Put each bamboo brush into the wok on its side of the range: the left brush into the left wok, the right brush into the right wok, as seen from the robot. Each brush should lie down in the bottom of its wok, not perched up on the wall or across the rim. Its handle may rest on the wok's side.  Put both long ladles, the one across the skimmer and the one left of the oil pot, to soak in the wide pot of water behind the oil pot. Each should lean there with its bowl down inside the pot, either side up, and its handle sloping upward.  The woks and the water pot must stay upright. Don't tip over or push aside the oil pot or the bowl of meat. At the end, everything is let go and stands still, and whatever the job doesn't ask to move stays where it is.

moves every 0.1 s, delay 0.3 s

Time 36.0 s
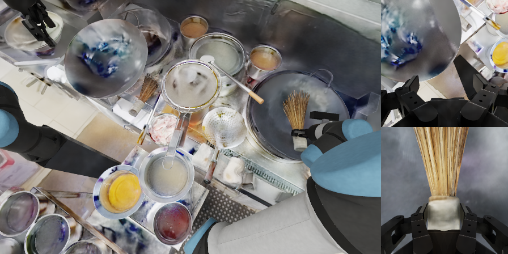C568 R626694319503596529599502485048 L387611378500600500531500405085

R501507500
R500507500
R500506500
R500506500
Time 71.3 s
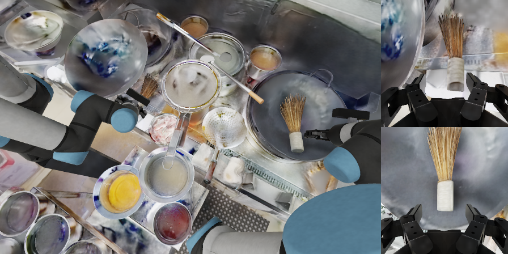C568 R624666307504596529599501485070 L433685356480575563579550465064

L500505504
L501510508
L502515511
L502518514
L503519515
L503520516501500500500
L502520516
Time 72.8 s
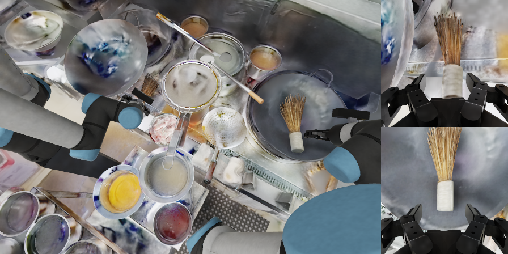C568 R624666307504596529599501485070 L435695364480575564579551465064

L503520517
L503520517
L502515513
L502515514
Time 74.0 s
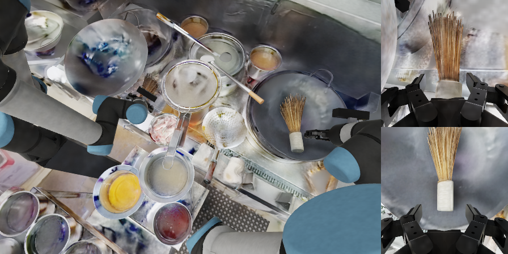C568 R624666307504596529599501485070 L436707374480574565580550467064

L500510511
L500510510
L500509510
L500509509
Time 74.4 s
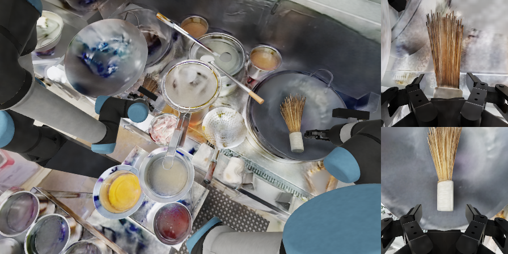C568 R624666307504596529599501485070 L436710377480574565580550467064

L500508509
L500507508
L500507508
L500506507
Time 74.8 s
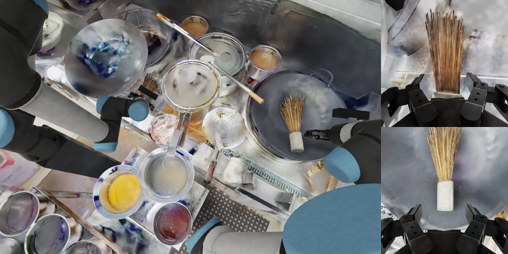C568 R624666307504596529599501485070 L436712379480574564580550468064

L500506506
L500505506
L500505505
L500504505
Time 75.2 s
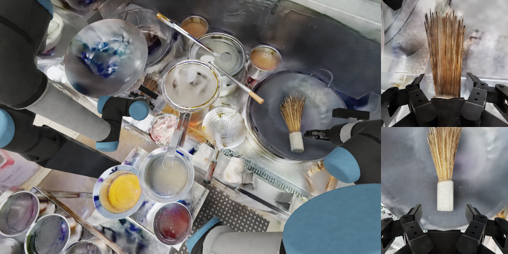C568 R624666307504596529599501485070 L435713381480574564580550468064

L500504505
L500504505
L500504505
L500503504
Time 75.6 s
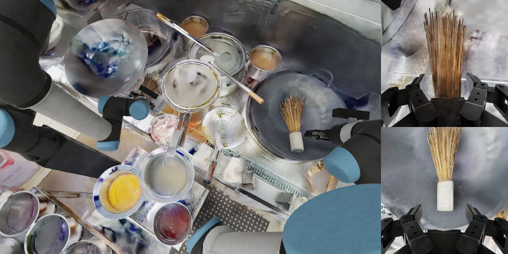C568 R624666307504596529599501485070 L435714382480574564580550468064

L500503504
L500503504
L500504504
L500504504
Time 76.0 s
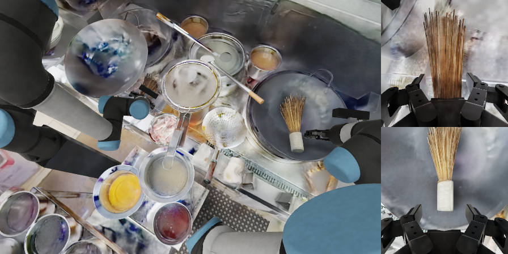C568 R624666307504596529599501485070 L435715383480574564580550468064

L500504504
L500503504
L500502503
L500502503
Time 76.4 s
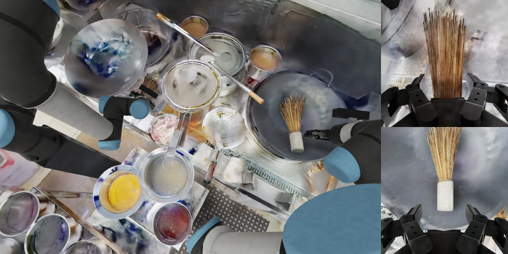C568 R624666307504596529599501485070 L435716383480574564580550468064

L500502502
L500502502500499500460
L501501501500499500460
L501501501500499500460
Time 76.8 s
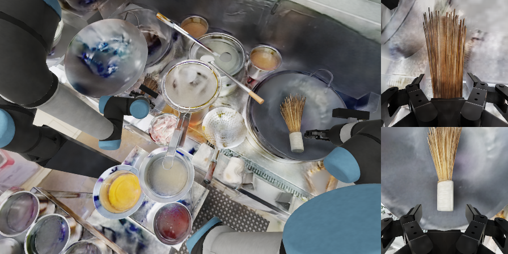C568 R624666307504596529599501485070 L435716384480574564580550468064

hold
L500500500500500500460
L499500500500500500460
L499500499500500500460
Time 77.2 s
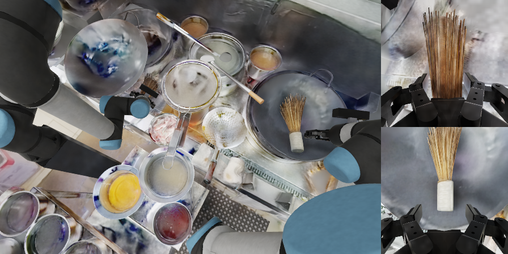C568 R624666307504596529599501485070 L435716384480574564581550468057

L499500499500500500460
L502493494501502499490
L505486489502505497490
L514470482503509495490
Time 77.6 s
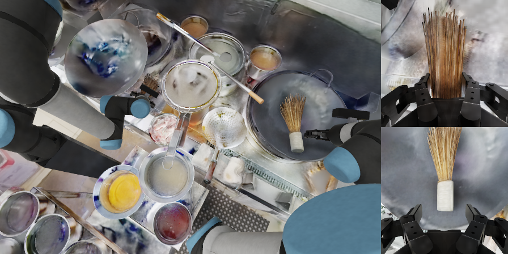C568 R624666307504596529599501485070 L435716384480574564581550468046

L522455477504513492490
L530438478504515490490
L535425479503516488490
L535415486502513488490
L527431491501510491490
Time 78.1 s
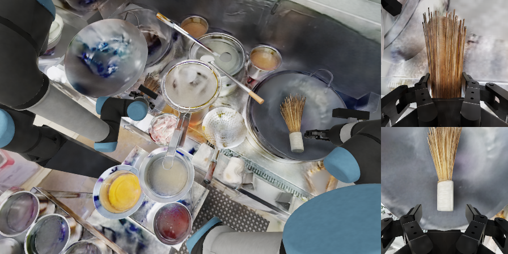C568 R624666307504596529599501485070 L438711381486573567580548464046

L525428496499507492490
L520424503498504493490
L517416508496502494490
L513432508497501495490
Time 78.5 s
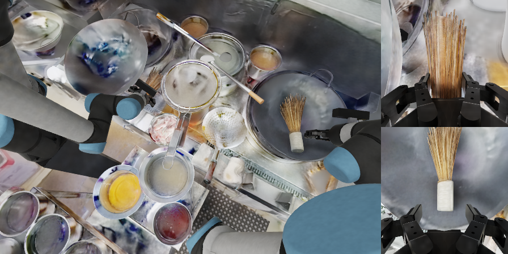C568 R624666307504596529599501485070 L445694377500573569580541456046

L508427512496499496490
L504423515495497497490
L499416519493495497490
L498432516494496498490
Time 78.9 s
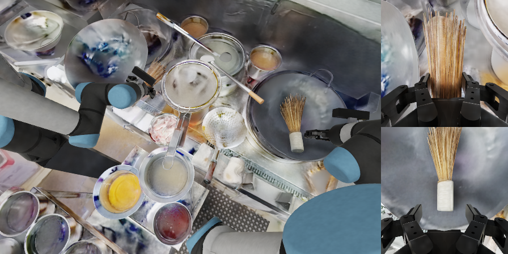C568 R624666307504596529599501485070 L449678378505574567581537454046

L494428518494494499490
L489425521493493499490
L485418524493491500490
L487433520494493500490
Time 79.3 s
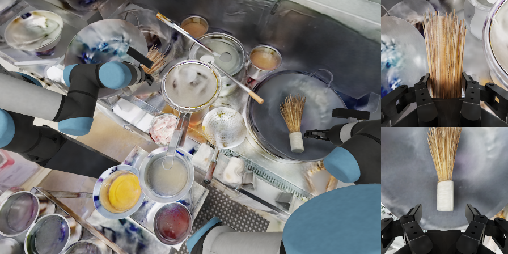C568 R624666307504596529599501485070 L450659382504577564583533455046

L490451514496495500490
L494470508497497500490
L497483504
L499490502
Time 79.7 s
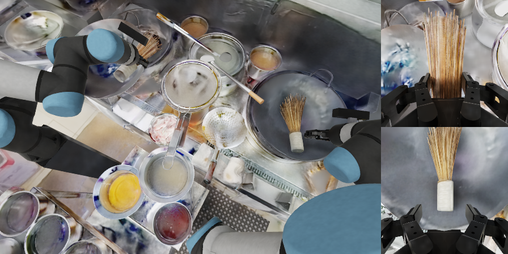C568 R624666307504596529599501485070 L447643387500580560586531459046

L500494501
L501496500
L501498500
hold
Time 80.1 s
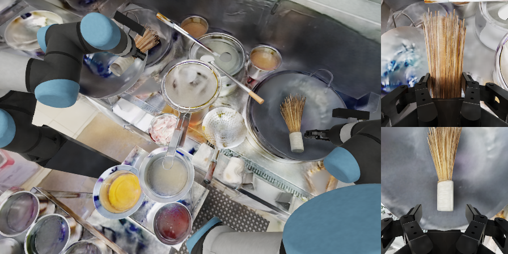C568 R624666307504596529599501485070 L446638388499581558586530460046

hold
hold
hold
L493506503502499500490
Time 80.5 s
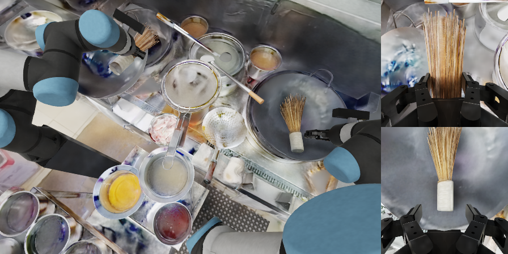C568 R624666307504596529599501485070 L446636389499582558587530460046

L473519510505495502490
L443535519509490505490
L409551528514485507490
L380561533518481509490
L398550527515485507490
L386549525517484508490
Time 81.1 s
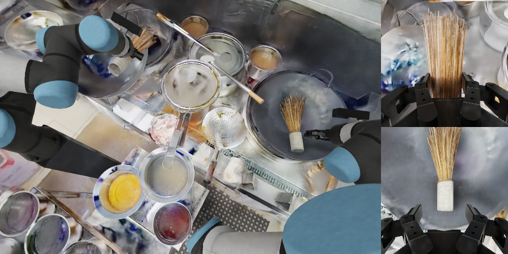C568 R624666307504596529599501485070 L441640391496580560587532464046

L384543522518486508490
L385538518517487507490
L403529514515490506490
L431519509510493504490
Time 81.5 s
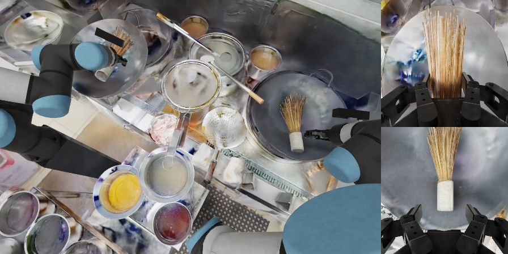C568 R624666307504596529599501485070 L415653398482570569589542481046

L457511505507496503490
L477506502504498502490
L488503501
L494501500
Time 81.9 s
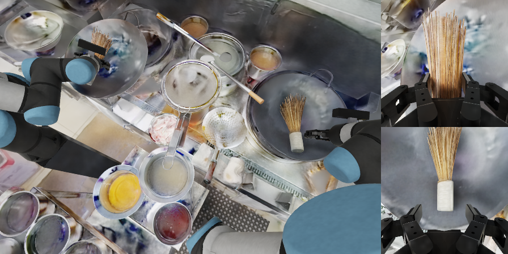C568 R624666307504596529599501485070 L392661402472560575588548494046

L496501500
L498500500
hold
hold
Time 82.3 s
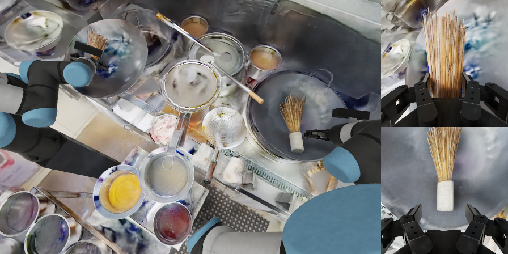C568 R624666307504596529599501485070 L388662402471558576587549496046

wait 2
L502506502
L503512503
L504517505
L503521506
L503523506499500500490
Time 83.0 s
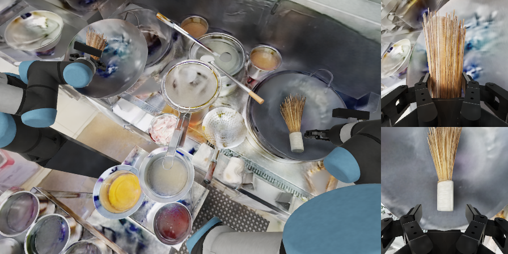C568 R624666307504596529599501485070 L387662402470558576587549497046

L503524507
L503524507
L502522506
L502522506499501500490
